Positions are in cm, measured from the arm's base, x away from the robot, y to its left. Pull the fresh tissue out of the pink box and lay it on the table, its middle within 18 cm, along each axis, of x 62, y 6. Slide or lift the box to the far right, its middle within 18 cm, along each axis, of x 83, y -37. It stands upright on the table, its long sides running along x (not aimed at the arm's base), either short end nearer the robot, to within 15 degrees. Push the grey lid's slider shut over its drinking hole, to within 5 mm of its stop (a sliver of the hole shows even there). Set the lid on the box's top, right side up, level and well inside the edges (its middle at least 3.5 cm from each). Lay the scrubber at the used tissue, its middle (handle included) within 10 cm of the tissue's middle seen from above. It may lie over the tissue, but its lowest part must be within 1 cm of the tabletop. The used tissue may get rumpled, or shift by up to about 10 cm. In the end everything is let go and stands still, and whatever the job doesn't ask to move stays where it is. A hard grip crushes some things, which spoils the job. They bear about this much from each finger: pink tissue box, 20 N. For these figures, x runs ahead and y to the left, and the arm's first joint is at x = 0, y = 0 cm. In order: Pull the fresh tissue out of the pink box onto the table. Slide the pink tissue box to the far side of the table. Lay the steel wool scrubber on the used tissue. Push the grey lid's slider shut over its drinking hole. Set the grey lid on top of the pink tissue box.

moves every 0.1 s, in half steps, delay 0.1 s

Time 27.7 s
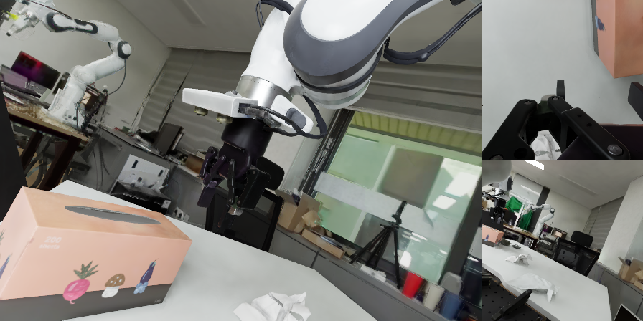C496 R494522347505599513431494572070e579392293

R330524425510488485500
R326526423510488485505
R323528423510488485500
R330534428512488486500
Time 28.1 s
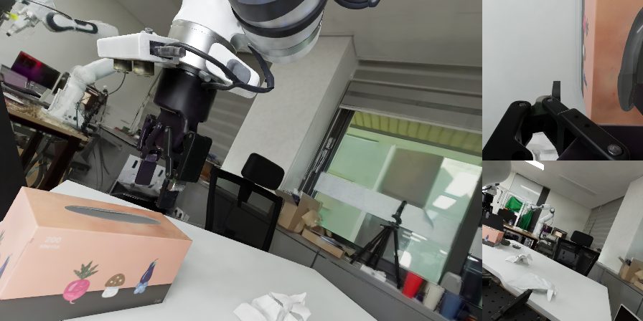C496 R472522331510598515425498566076e566400291

R337540435512490489500
R358546448511492492500
R376550461510496493500
R406546480510498496500
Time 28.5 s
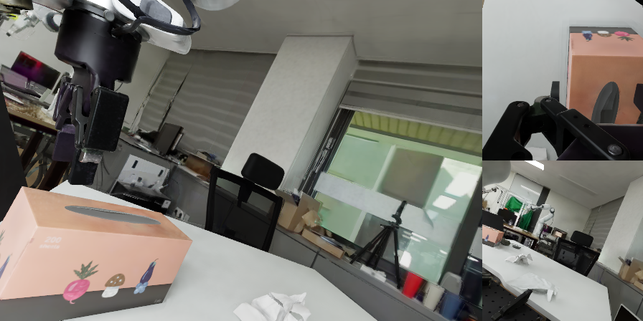C496 R453524318514598517420501560077e553411288

R425540492510502496500
R448532503509502497500
R463524508507504499500
R473520509507504499500
